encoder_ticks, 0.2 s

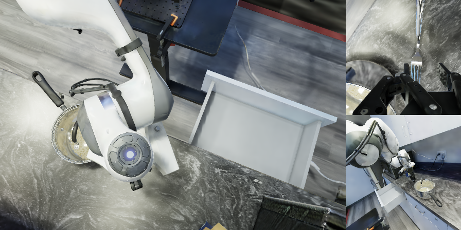R joints -22 53 48 -93 -57 119 96, 658 165 79, 4 -15 -99, 76 64 -7, 50. Camera 653 296 823, -23 -8 -97, -34 94 0
1798,2648,2599,990,1404,3404,3144,50

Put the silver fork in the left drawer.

1735,2662,2635,951,1451,3456,3106,49
